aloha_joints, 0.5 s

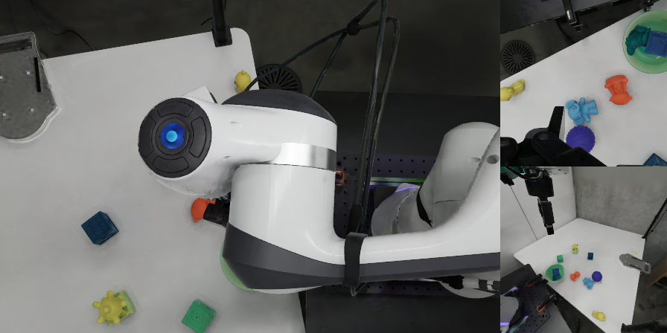R joints -7 -32 4 -139 -4 99 15, 339 -37 486, -16 -8 -98, 29 95 -13, 87. Camera 327 100 1234, 0 -20 -98, -100 -2 0
[-0.117, -0.555, 0.062, -2.431, -0.064, 1.722, 0.255, 1.00]

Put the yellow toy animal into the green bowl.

[-0.212, -0.520, -0.001, -2.529, -0.110, 1.889, 0.322, 1.00]
